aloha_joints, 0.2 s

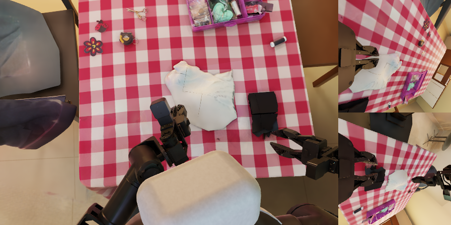R joints 72 -56 -32 -109 9 -32 23, 223 -340 66, 47 57 -68, 86 -12 50, 32. L joints 1 10 -40 -117 62 29 66, 382 -37 52, 64 -16 -75, 13 -94 31, 5. Camera 143 28 1093, 21 -3 -98, -15 -99 0
[0.020, 0.183, -0.696, -2.037, 1.082, 0.513, 1.154, 0.06, 1.260, -0.980, -0.555, -1.910, 0.156, -0.551, 0.406, 0.35]

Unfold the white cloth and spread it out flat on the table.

[-0.020, 0.185, -0.768, -1.943, 1.072, 0.429, 1.130, 0.06, 1.260, -0.980, -0.555, -1.910, 0.156, -0.551, 0.406, 0.34]
